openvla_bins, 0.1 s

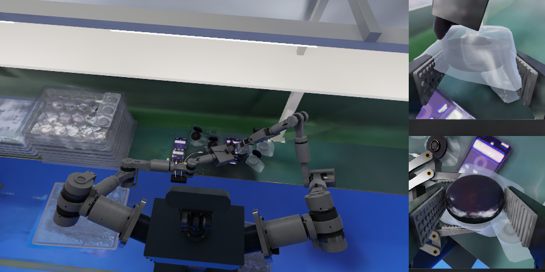R 223 41 1291, -44 32 84, 85 -14 51, 57. L 211 72 1320, 83 -17 53, 44 77 -45, 56. Camera 1249, 2 -52 -85

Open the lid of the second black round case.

126 125 130 128 128 128 174 128 128 128 128 128 128 140
